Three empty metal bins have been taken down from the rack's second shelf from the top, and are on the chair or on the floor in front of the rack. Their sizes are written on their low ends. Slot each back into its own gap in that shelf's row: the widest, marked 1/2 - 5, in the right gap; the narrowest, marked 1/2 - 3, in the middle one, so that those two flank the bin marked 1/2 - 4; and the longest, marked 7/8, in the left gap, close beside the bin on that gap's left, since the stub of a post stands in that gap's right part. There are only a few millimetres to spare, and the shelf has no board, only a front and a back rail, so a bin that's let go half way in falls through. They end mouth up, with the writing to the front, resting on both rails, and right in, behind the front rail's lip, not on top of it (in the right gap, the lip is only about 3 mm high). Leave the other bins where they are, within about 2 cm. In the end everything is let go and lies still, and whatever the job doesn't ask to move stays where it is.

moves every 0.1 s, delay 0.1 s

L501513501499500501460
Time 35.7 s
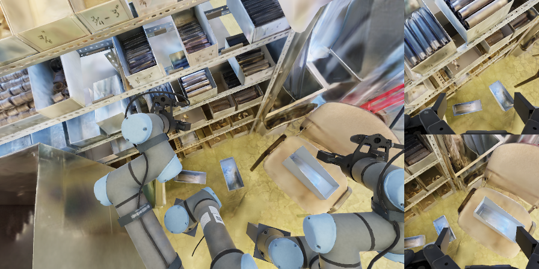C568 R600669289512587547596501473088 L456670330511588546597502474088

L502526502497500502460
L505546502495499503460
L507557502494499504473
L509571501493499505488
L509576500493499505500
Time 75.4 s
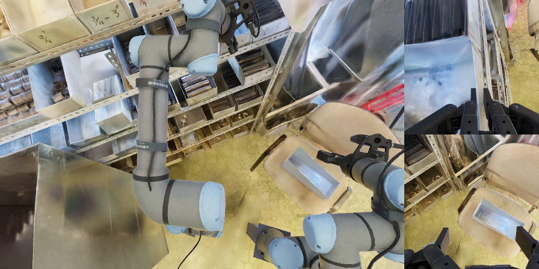C568 R600669289512587547596501473088 L518630391535582546528537412011

hold
hold
L499499500
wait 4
L502501501500500500504
L503503501
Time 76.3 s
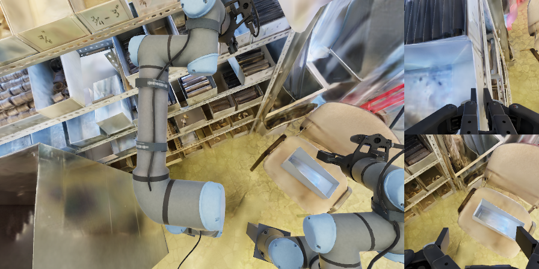C568 R600669289512587547596501473088 L518630391535582546528537412011

L502502504502500501510
L499501506503500502505
L494490498504500502514
L490479488504500502509
L486468479504500502508
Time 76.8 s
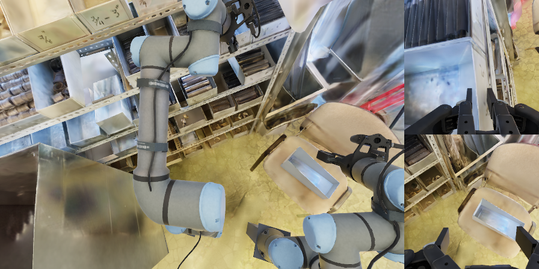C568 R600669289512587547596501473088 L517626391534580550527542414030

L485465477504500502500
L493471468
L501480461
L508492461
L509497467
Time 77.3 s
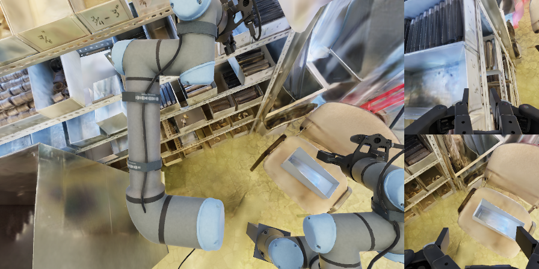C568 R600669289512587547596501473088 L514615376532578553527546415030

L507501481
L503500492
hold
hold
L506512494497500499514
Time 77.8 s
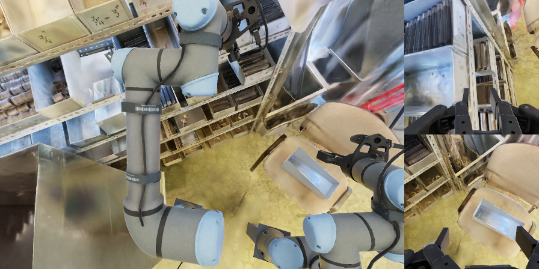C568 R600669289512587547596501473088 L516615372532578553527546415030

L512522489495499498514
L521539481492499496513
L525546476491499496500
L531558471488499496500
L535561470487499496500
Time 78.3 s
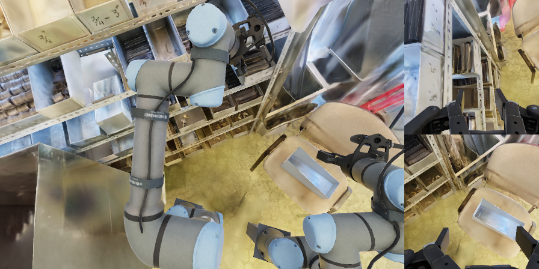C568 R600669289512587547596501473088 L525632363535583543530534411044

L540564471485499496500
L542563472485499497500
L546562475484499499500
L548562477485499500500
L551559480485499501500
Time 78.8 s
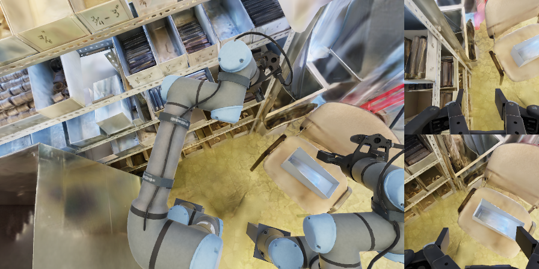C568 R600669289512587547596501473088 L544661351537590523532510406044

L552559480485499502500
L553557480486499503500
L553556479487499504500
L554555478488499504500
L555556478488498505500
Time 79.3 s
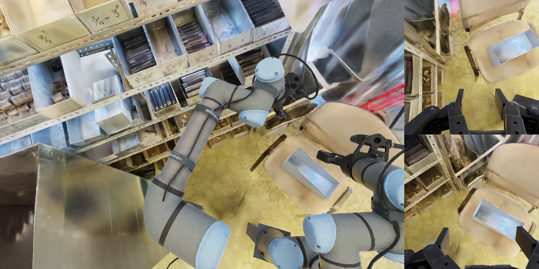C568 R600669289512587547596501473088 L568687341532595503534491406044

L554555477488498504500
L554555478488498504500
L553556477487498503500
L554556478487497503500
L553556477487496503500
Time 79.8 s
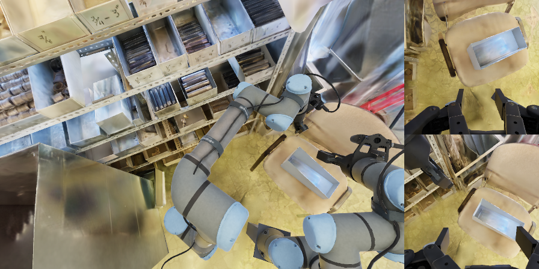C568 R600669289512587547596501473088 L593713330526595485538475411044

L554556477487496503500
L554554474488496503500
L554553473489496503500
L553551468492496503500
L553550465494496503500
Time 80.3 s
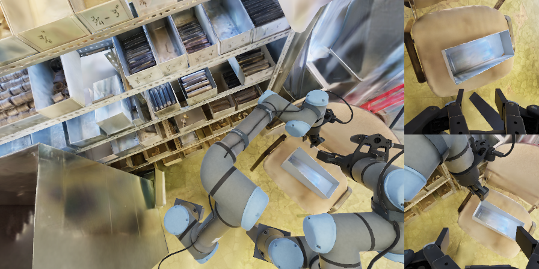C568 R600669289512587547596501473088 L617738318523593470546462419044

L552546458498496504500
L551544455501496504500
L548541451506496504500
L547540449509495504500
L545538447513494503500
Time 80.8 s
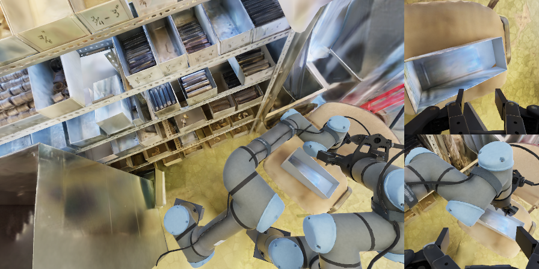C568 R600669289512587547596501473088 L640757296519595475553469421044

L545539447515493502500
L543543450517492499500
L542548453517491498500
L536548461515491496500
L531547467513492496500
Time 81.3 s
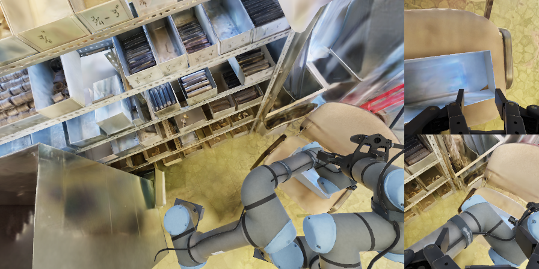C568 R600669289512587547596501473088 L659777274522597503563488423044

L522536478509494496500
L516529483507496497500
L507515492503498498500
L503507496
hold
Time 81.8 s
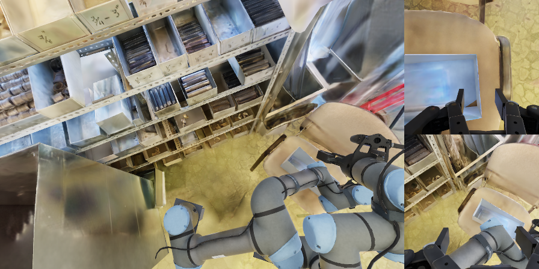C568 R600669289512587547596501473088 L666788267527595514567492426044

hold
hold
L503513502500499500500
L506525504501498500500
L511538506
L512542507
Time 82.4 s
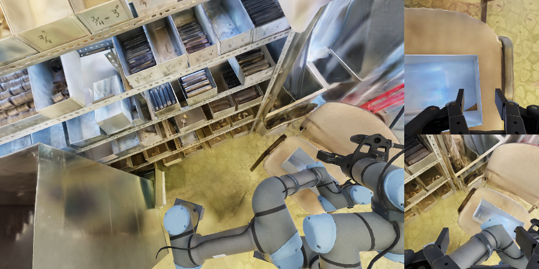C568 R600669289512587547596501473088 L668795268526595515569492428044

L512544507
L511541507
L509535506
L509531505
L505518503500500500460
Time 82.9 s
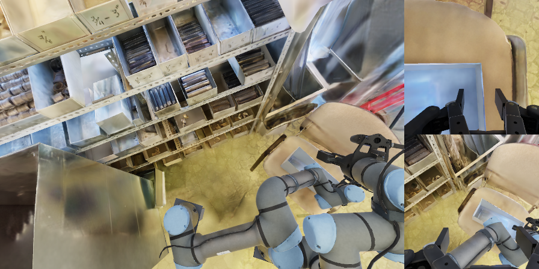C568 R600669289512587547596501473088 L673813271526595515569492428044

L502508501500500500460
L499501500500500500460
L500500500500500500473
L500499500500500500487
L500499500500500500495
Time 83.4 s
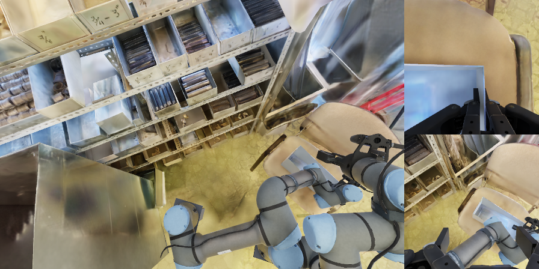C568 R600669289512587547596501473088 L673815271526595515569493428005

L500500500500500500495
L501500500500500500495
hold
hold
hold
hold
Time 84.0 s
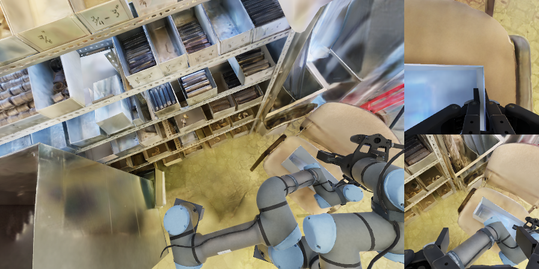C568 R600669289512587547596501473088 L673815271526595515569493428004

L499492500502500502496
L499482500503500503496
L500472500504500504496
L502467501504500503496
L502469501503500502496
L501472501
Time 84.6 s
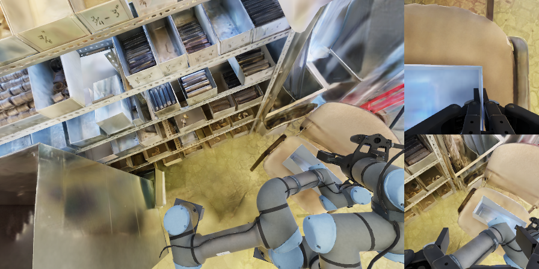C568 R600669289512587547596501473088 L673806271521596520569500427004

L502482500
L501490500
L501497500
L501497501
L501497501
L500497501
L500498500
L500498500
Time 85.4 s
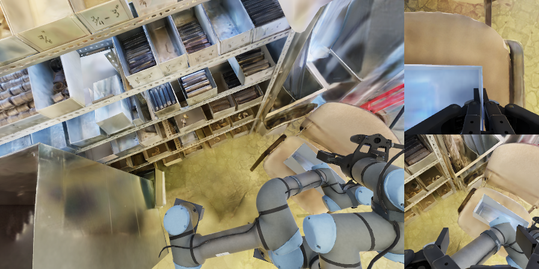C568 R600669289512587547596501473088 L673801271521596520569500428004

hold
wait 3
L492490501
L483479502501500501496
L468464502502500501496
L459457502503500502496
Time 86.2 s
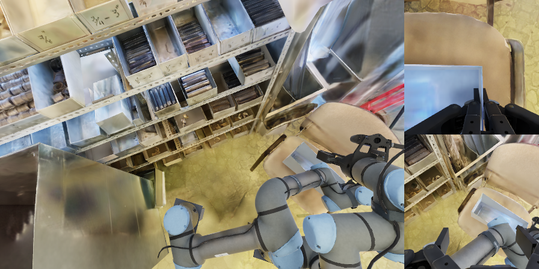C568 R600669289512587547596501473088 L667795272520596521569501427004

L447451500503501503496
L442449499503502504496
L436450497503504503496
L435451495503505503496
L434453494502507503496
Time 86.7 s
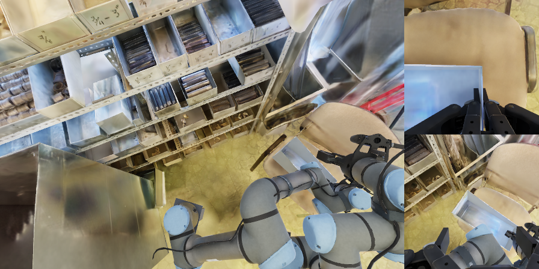C568 R600669289512587547596501473088 L640772271517595525565508425004

L435453494502508504496
L435453496501509503496
L435452496501509502496
L435451498500509500496
L437451498500509500496
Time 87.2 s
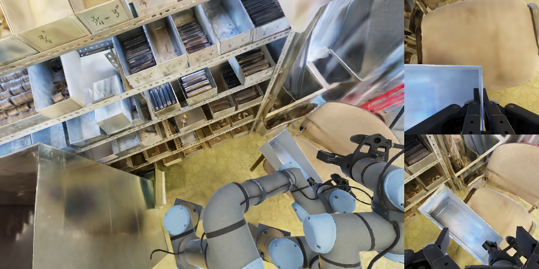C568 R600669289512587547596501473088 L610750269517595525554512417004

L437450500499508498496
L439449501498507497496
L438448503498506495496
L439448504498506494496
L439449505498505493496
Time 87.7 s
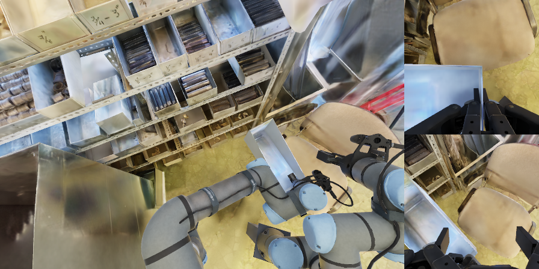C568 R600669289512587547596501473088 L581726270525595521544508411004

L439449505498504492496
L439449504498503492496
L439449503498503491496
L440448503498503493496
L440448503499504494496
